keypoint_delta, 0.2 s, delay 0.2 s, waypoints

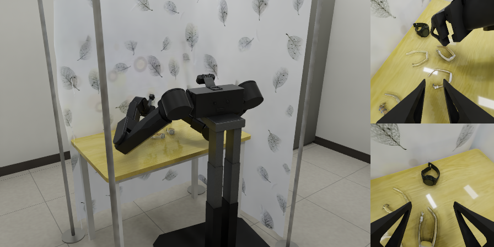R -93 687 2069, -18 70 69, 97 1 24, 84. L -208 658 1924, 32 75 59, 88 0 -48, 36. Base. Camera 794, 0 34 94, 100 0 0

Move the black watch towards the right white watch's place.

R500500500505500501496500498 L501499500494502502501501498 B518507494
